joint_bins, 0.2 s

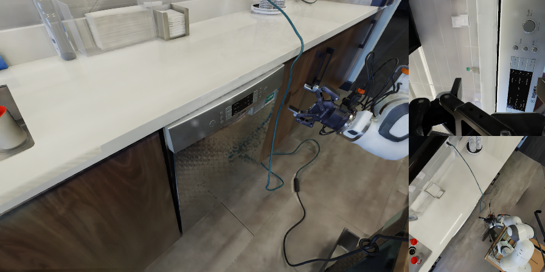R joints -59 60 10 -134 105 78 75, 468 -118 -58, 92 30 24, 24 6 -97, 88. Camera 237 490 296, 55 -48 -68, -66 -75 1

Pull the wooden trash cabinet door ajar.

127 125 127 128 127 128 130 255
